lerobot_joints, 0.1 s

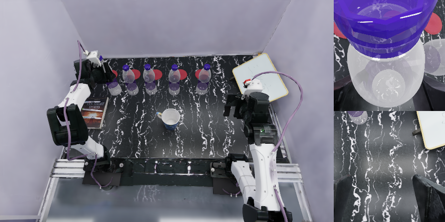R joints 1 37 51 -45 -1 1, 226 -298 248, 86 2 -51, 2 -100 0, 91. L joints 13 89 62 -5 22 -4, 436 335 175, 85 -20 -48, -8 -96 26, 58. Camera -214 -38 958, 49 5 -87, 6 -100 -3
{"right_j1.pos": 1.1, "right_j2.pos": 37.3, "right_j3.pos": 50.6, "right_j4.pos": -44.7, "right_j5.pos": -1.0, "right_j6.pos": 1.5, "right_grip.pos": 100, "left_j1.pos": 12.9, "left_j2.pos": 89.0, "left_j3.pos": 61.6, "left_j4.pos": -5.0, "left_j5.pos": 22.0, "left_j6.pos": -3.8, "left_grip.pos": 64}

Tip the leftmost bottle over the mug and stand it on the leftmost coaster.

{"right_j1.pos": 1.1, "right_j2.pos": 37.3, "right_j3.pos": 50.6, "right_j4.pos": -44.7, "right_j5.pos": -1.0, "right_j6.pos": 1.5, "right_grip.pos": 100, "left_j1.pos": 14.2, "left_j2.pos": 96.5, "left_j3.pos": 67.7, "left_j4.pos": 2.1, "left_j5.pos": 21.3, "left_j6.pos": -0.3, "left_grip.pos": 20}
